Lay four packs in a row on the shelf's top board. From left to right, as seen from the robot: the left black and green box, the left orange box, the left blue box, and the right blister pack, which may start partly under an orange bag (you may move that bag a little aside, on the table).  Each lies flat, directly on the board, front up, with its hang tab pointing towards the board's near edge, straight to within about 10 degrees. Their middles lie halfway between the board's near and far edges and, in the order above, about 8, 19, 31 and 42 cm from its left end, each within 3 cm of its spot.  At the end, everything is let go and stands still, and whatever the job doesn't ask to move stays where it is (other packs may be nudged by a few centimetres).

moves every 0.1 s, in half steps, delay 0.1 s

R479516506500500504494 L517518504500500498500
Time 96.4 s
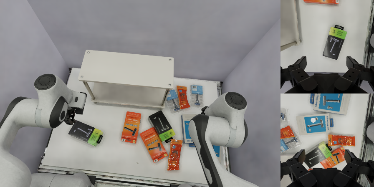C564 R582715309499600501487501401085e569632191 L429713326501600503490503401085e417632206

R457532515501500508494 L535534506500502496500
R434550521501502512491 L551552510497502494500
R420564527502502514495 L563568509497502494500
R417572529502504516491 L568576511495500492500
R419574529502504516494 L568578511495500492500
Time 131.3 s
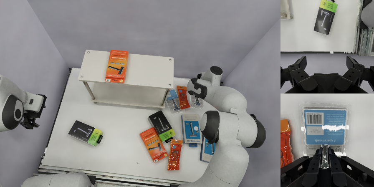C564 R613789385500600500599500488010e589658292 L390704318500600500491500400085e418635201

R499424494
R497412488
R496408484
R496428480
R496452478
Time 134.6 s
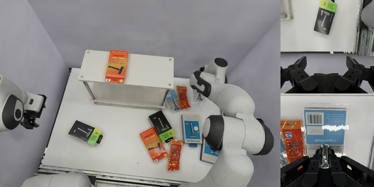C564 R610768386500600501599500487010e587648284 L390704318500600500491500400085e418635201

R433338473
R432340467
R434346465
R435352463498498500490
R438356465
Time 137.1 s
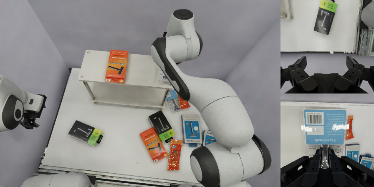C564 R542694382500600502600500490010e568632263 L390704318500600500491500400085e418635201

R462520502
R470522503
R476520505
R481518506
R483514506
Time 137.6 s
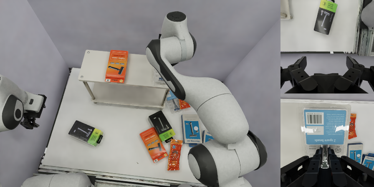C564 R538698382500600500600500490010e567633265 L390704318500600500491500400085e418635201

R484514504
R486516504
R488518501
R488516499
R488512497
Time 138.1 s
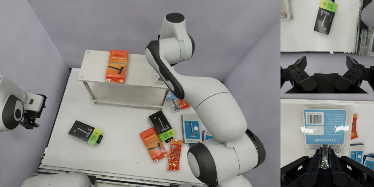C564 R538700383500600500599500490010e567633267 L390704318500600500491500400085e418635201

R490508497
R490504497
R492504497
R494502497
hold
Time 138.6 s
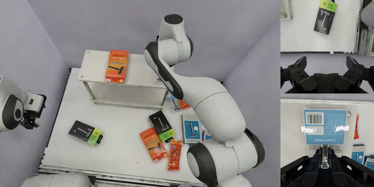C564 R536701383500600500600500491010e567634267 L390704318500600500491500400085e418635201

R502498498
R504496498
R504496498
R504496498
R502496496
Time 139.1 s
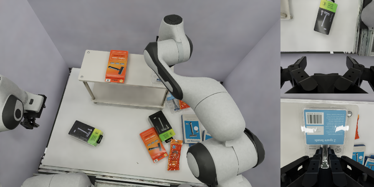C564 R536701383500600500600500491010e567633267 L390704318500600500491500400085e418635201

R500498496
R500498496
hold
hold
hold
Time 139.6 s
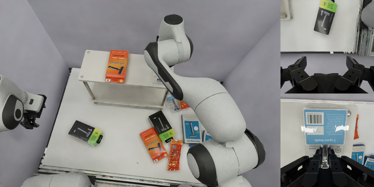C564 R536701383500600501600500491010e567633266 L390704318500600500491500400085e418635201

hold
R498500500498500502534
R498500500498500502534
R498500500498500502533
R498500500498500502523
R498500500498500502514
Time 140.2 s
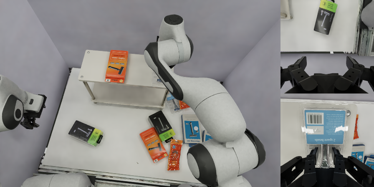C564 R536701383500600501600500491031e567633266 L390704318500600500491500400085e418635201

R498500500498500502505
hold
hold
hold
hold
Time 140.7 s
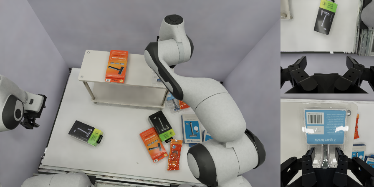C564 R536701383500600500600500490045e567633266 L390704318500600500491500400085e418635201

hold
R508474499
R518446498498498500500
R532436478496498500500
R544438459
R551458438496496500500
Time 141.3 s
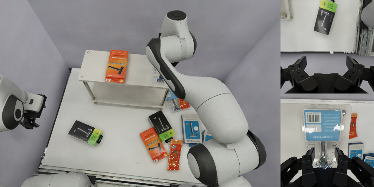C564 R538695382499600499600501490045e567633265 L390704318500600500491500400085e418635201

R554480424496496500500
R555498411494496499500
R556508403494496499500
R555510399496496498505
R555510397496496498505
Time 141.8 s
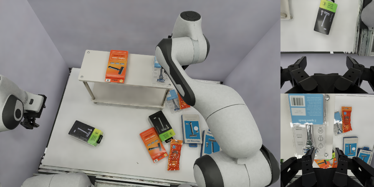C564 R548691371499600496600501491046e569628255 L390704318500600500491500400085e418635201

R555510397498496498505
R555512399
R553516401498496500500
R552522404
R550530408500496500500
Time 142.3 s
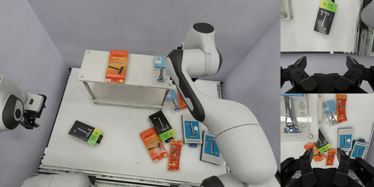C564 R557691355499600493600500492052e570624241 L390704318500600500491500400085e418635201

R548538410
R547548416500496500500
R543556421
R540564429
R539570433502496500500
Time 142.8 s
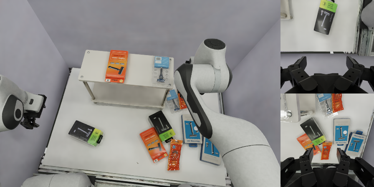C564 R566697340499599489600500493052e571623228 L390704318500600500491500400085e418635201

R535576438502496500505
R532580442502496498505
R530582448
R531584450
R533582450504496498500
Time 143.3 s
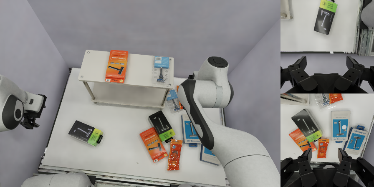C564 R572711330498599486600501493057e571623221 L390704318500600500491500400085e418635201

R535582450504496498500
R537580450502494498500
R537580452504494496500
R537580452504494496500
R537580454503494494500
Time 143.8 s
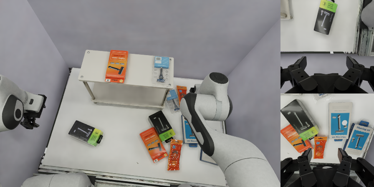C564 R576725321497599484600502494057e571624218 L390704318500600500491500400085e418635201

R539580451503494494505
R541580453501494494505
R543580453501492494500
R543580453501492492500
R541580455501492492500
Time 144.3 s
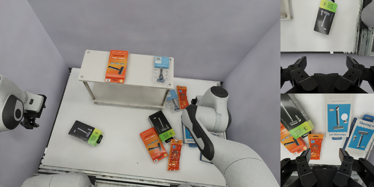C564 R581740313496598482600503494061e572624217 L390704318500600500491500400085e418635201

R541582455501492492500
R540584457501492494500
R542586459501492494500
R540590461499492494505
R538592464499492494505
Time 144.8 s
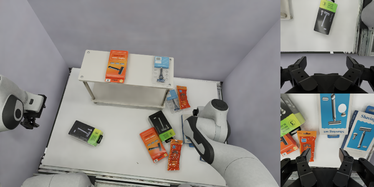C564 R586753304497598482600502494062e572623219 L390704318500600500491500400085e418635201

R530568477499492494500
R526566481499492494500
R525560485500490496500
R525560487500490496500
R521548490500492496500
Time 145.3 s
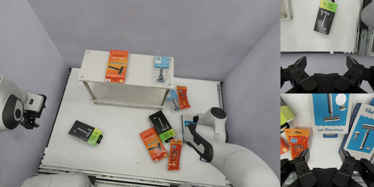C564 R589764299497598481600502494066e574623225 L390704318500600500491500400085e418635201

R519544492500492496500
R518540496499492494500
R518538496501492494500
R516536496502492496500
R515534494502492496500
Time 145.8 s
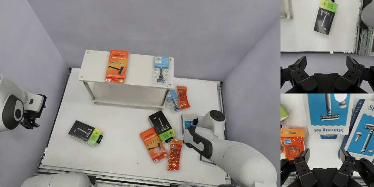C564 R591771297497598479600502495066e575623232 L390704318500600500491500400085e418635201

R515532494500492496500
R516530496500492496500
R514530496502492496500
R514524498502492496500
R512520499502492496500
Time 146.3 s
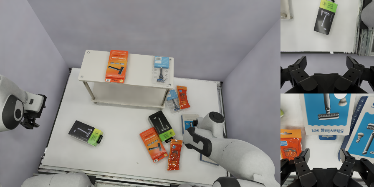C564 R592774296497598478600502495066e576624236 L390704318500600500491500400085e418635201

R512514501502492496500
R510512503502492496500
R510510503504492496500
R510510503504492496500
R508510501502494498500
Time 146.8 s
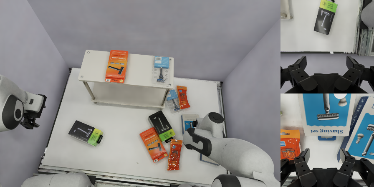C564 R592775296499598479600501497066e576624237 L390704318500600500491500400085e418635201

R504508498
R502504500
hold
hold
hold
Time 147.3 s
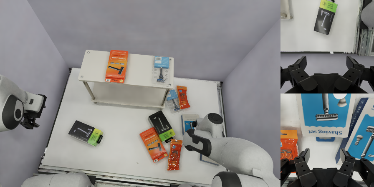C564 R593777296500598479600500499066e577624239 L390704318500600500491500400085e418635201

hold
R500518502
R498534504504502500500
R498536502
R498540498
R498540498
R498528500
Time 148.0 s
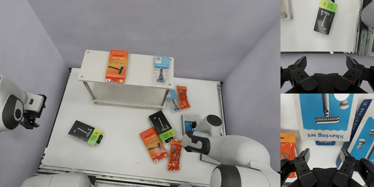C564 R593781296500598481600500499066e578625243 L390704318500600500491500400085e418635201

R498526502
R500524504
R500518504
R501518506
R501520508
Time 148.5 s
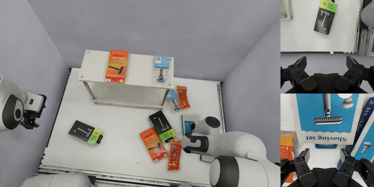C564 R593785296500598481600500499066e579626249 L390704318500600500491500400085e418635201

R501518510
R502518514
R502518516
R502516516
R502512514
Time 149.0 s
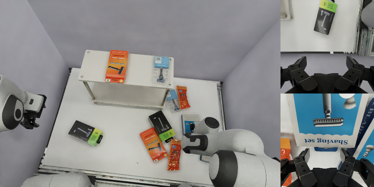C564 R593788296500598481600500499066e579627252 L390704318500600500491500400085e418635201

R499508512
R499506512
R499504510
R499502508
R497502506
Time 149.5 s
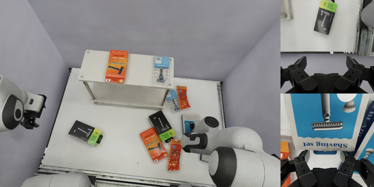C564 R593789297500598481600500499066e580628255 L390704318500600500491500400085e418635201

R496502502
R496500500
hold
hold
hold
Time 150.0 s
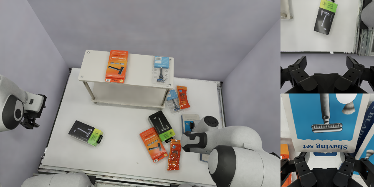C564 R593790298500598481600500498066e580628256 L390704318500600500491500400085e418635201

hold
R498498500500500500460
R498500502500500500460
R498498502500500500460
R500498500500500500460
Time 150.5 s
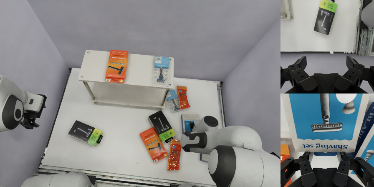C564 R593789298500598481600500498050e580628256 L390704318500600500491500400085e418635201

R500500500500500500460
R500500500500500500460
R500498500500500500460
hold
R500480500
R500460500
R500440500
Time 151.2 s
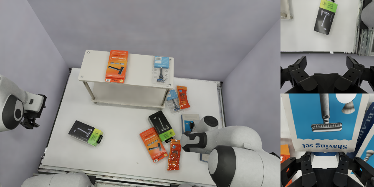C564 R593789298500598481600500498048e580628254 L390704318500600500491500400085e418635201

R500422500
R498412498
R498408496
R495428492
R495452491
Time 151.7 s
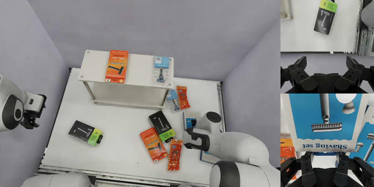C564 R594779299500598480600499498047e578625245 L390704318500600500491500400085e418635201

R494472487
R492486483
R492490483
R494490485
R495490489
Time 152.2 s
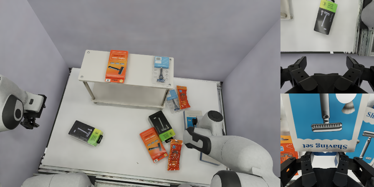C564 R594776299501598481600499498047e577624239 L390704318500600500491500400085e418635201

R495490492
R498492496
R498496498
hold
hold
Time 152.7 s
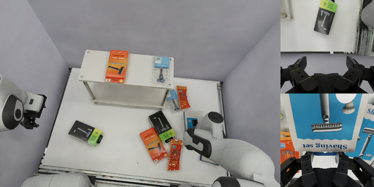C564 R593774298500598481600499498047e576624235 L390704318500600500491500400085e418635201

hold
hold
hold
R502502502
R502502502
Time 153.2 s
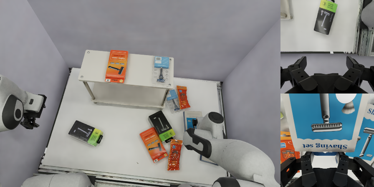C564 R593774298500598481600500498047e576623235 L390704318500600500491500400085e418635201

R502502502
R502502502
R502502502
R502502502
R502502502
hold
hold
hold
R500502504
R500500504
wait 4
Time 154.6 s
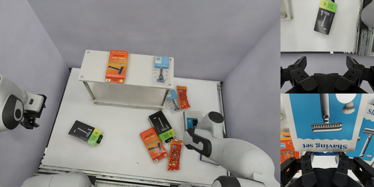C564 R593774298500598481600500498047e576624236 L390704318500600500491500400085e418635201

hold
R493470513
R489440525
R481398544500502500490
R474366555
R471344562504504500490
R468336560504506500490
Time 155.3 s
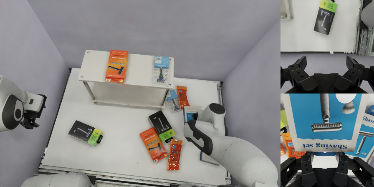C564 R591765303499598479600501498047e575623231 L390704318500600500491500400085e418635201

R468338556504508498490
R470342554502510498490
R470346554502510496490
R472350555500510496490
R474350557500510496490
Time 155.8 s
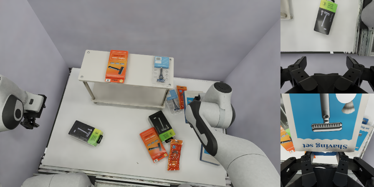C564 R585736316497598480600502498047e573623220 L390704318500600500491500400085e418635201

R474352559500510496490
R475352561500512496490
R475354563498512496490
R465364566498512496490
R455376569496512496490
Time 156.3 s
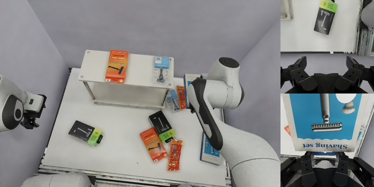C564 R579705327496598482600503496047e572623221 L390704318500600500491500400085e418635201

R447404566496512496490
R440426561495510494490
R436450553495510494490
R429464548495510494490
R424478545496510496490
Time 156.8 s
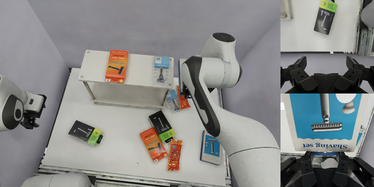C564 R567689338496598481600503495047e572623230 L390704318500600500491500400085e418635201

R422486541498510496490
R422492537498510496490
R421496535497510494490
R421496535497510494490
R419496535499510494490
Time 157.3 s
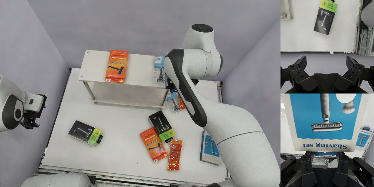C564 R550688344496598481600503495047e570624239 L390704318500600500491500400085e418635201

R419496535500510496490
R419496535500510496490
R420496537500510496490
R420496539500510496490
R420496539500510496490
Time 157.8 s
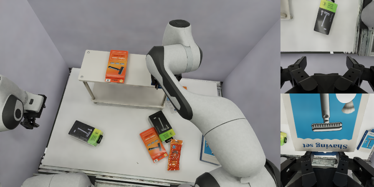C564 R533689350496598480600503495047e567626248 L390704318500600500491500400085e418635201

R420496539500510496490
R420496539500510496490
R422496539500510496490
R422498541499508494490
R428500540499508494490
